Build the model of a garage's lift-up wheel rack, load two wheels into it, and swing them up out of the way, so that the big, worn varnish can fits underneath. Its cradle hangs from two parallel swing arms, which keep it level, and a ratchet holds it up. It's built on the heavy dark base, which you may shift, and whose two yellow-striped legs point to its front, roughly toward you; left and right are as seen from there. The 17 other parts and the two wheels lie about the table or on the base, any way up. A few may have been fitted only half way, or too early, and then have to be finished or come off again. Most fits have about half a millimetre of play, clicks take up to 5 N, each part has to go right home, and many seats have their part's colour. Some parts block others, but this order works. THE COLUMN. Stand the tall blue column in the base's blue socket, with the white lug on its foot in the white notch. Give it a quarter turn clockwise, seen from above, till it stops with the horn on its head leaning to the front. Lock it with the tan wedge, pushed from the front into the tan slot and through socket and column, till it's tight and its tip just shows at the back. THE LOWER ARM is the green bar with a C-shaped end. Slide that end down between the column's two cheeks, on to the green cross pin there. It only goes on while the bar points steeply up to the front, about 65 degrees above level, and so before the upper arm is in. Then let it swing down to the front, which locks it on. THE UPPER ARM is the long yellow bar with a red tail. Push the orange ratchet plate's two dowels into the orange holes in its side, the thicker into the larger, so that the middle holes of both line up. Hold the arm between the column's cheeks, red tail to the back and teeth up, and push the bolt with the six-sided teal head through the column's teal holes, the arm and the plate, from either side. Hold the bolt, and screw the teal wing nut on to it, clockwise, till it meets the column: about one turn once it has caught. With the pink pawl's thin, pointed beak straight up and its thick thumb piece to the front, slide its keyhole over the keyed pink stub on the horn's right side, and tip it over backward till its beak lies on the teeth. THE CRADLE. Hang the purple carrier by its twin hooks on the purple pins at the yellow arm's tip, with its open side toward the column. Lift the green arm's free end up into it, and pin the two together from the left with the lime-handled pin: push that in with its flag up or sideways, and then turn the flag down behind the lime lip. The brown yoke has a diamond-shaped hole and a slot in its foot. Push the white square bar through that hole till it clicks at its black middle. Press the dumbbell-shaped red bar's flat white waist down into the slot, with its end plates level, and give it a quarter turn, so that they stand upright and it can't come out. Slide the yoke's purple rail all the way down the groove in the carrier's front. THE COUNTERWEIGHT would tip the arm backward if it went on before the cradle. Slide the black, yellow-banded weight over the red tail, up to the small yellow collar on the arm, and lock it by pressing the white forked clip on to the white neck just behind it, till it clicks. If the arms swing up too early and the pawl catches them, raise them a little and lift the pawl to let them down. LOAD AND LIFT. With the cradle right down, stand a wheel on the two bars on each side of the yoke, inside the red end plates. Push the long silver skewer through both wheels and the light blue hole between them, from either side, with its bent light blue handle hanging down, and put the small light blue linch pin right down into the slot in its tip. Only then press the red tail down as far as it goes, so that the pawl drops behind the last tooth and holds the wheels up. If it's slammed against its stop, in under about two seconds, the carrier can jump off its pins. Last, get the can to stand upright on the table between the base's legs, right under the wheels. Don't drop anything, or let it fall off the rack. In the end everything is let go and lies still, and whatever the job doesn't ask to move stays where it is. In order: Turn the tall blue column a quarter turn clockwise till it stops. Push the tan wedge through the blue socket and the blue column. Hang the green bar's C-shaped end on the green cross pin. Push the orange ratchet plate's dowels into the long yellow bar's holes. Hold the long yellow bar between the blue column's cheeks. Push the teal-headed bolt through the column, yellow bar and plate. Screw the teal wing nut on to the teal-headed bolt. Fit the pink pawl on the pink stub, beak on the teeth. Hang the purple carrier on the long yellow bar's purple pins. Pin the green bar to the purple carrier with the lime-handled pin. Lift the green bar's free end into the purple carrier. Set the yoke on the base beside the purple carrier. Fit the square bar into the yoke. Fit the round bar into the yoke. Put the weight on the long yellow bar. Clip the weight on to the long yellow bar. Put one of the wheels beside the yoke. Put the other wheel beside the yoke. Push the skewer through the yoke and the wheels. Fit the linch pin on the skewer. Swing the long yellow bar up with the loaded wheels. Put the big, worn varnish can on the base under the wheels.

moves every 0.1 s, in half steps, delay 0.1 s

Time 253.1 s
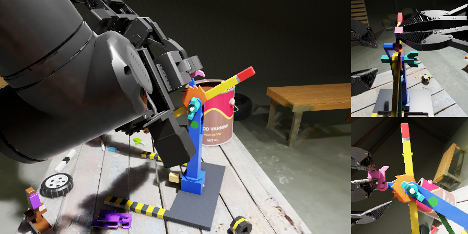C525 R509535386539511592418549529014e444470291 L506545399571563468440578520039e414463476

R503504496508500522490
R503504496508500520490
R502504498506500520490
R502504498506500520490
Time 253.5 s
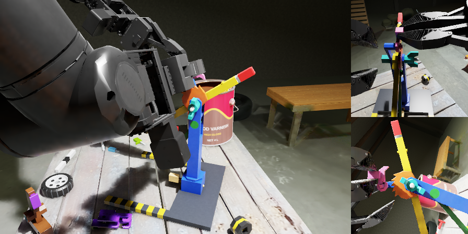C525 R510535386537512592411534531014e444471290 L506545399571563468440578520039e414463476

R502502498505500515490
R502502498507502516490
R502504498506502518490
R502504498506500520490
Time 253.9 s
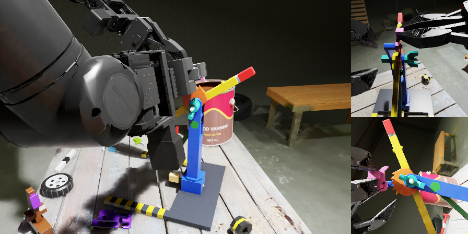C525 R511536385536513593408522532014e443472288 L506545399571563468440578520039e414463476

R502504498506500518490
R502504498506500518490
R500504498506500520490
R502504498506500520490
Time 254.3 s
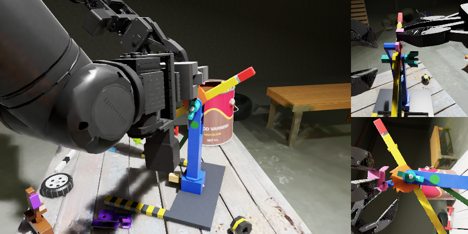C525 R512536385533514593406508533014e443473286 L506545399571563468440578520039e414463476

R502502498506500518490
R500502500504502509490
hold
hold
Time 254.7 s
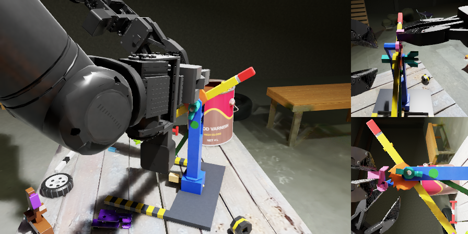C525 R512537385532514594406498533014e442474285 L506545399571563468440578520039e414463476

hold
R498500500500500500519
R498500500500500500519
R500500500500500500516
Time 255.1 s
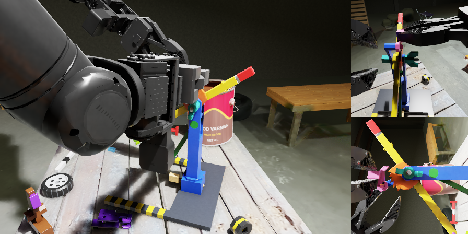C525 R512537385533514594406498533020e442474285 L506545399571563468440578520039e414463476

R502500498500500500507
hold
hold
hold
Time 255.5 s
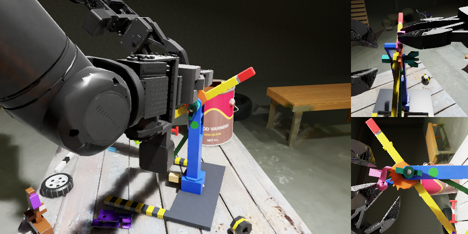C525 R512537385533514594406498533032e441474284 L506545399571563468440578520039e414463476

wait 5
R492494468e484494478
R473488415e454486439
R467486403e445486431
R481490445e467492462
R492492488
